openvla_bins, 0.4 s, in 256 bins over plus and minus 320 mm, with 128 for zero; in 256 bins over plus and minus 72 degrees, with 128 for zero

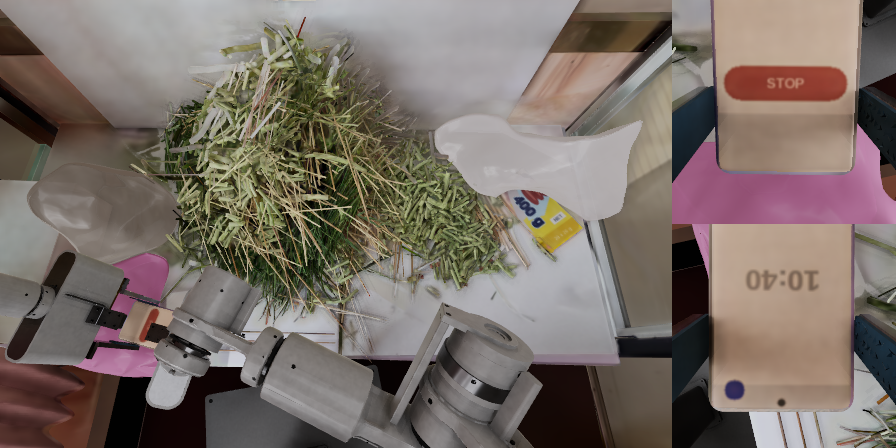R -281 210 645, -38 22 90, 25 -91 33, 76. L -370 188 654, 31 41 86, -25 90 -34, 76. Base. Camera 776, -3 -35 -94

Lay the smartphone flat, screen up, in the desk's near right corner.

128 128 128 128 128 128 181 127 128 128 128 128 128 187 128 128 128
